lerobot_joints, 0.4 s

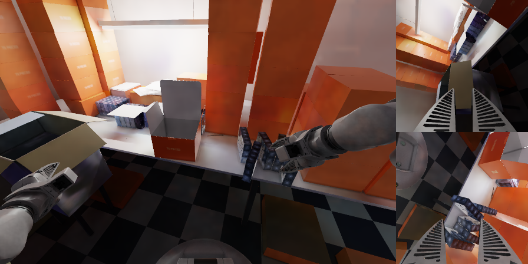R joints -120 -85 46 -150 -13 -44 59, 318 -266 294, 60 6 -79, 76 24 60, 78. L joints 133 40 -29 -154 16 53 4, 271 503 283, 85 41 -34, -14 -45 -88, 36. Base. Head 0 33. Camera -117 25 694, 84 0 -55, 0 -100 -1
{"right_j1.pos": -120.5, "right_j2.pos": -85.4, "right_j3.pos": 46.4, "right_j4.pos": -150.5, "right_j5.pos": -13.0, "right_j6.pos": -43.6, "right_j7.pos": 58.8, "right_grip.pos": 65, "left_j1.pos": 133.4, "left_j2.pos": 40.4, "left_j3.pos": -28.8, "left_j4.pos": -153.5, "left_j5.pos": 15.7, "left_j6.pos": 53.4, "left_j7.pos": 4.0, "left_grip.pos": 30, "forward.pos": 0.0, "left.pos": 0.0, "turn_left.pos": 0.0, "pan.pos": 0.0, "tilt.pos": 33.0}

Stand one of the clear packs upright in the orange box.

{"right_j1.pos": -114.1, "right_j2.pos": -87.6, "right_j3.pos": 43.5, "right_j4.pos": -139.7, "right_j5.pos": -14.5, "right_j6.pos": -18.9, "right_j7.pos": 62.4, "right_grip.pos": 60, "left_j1.pos": 133.4, "left_j2.pos": 40.4, "left_j3.pos": -28.8, "left_j4.pos": -153.6, "left_j5.pos": 15.9, "left_j6.pos": 53.5, "left_j7.pos": 4.0, "left_grip.pos": 30, "forward.pos": 0.0, "left.pos": 0.0, "turn_left.pos": 0.0, "pan.pos": 0.0, "tilt.pos": 33.0}
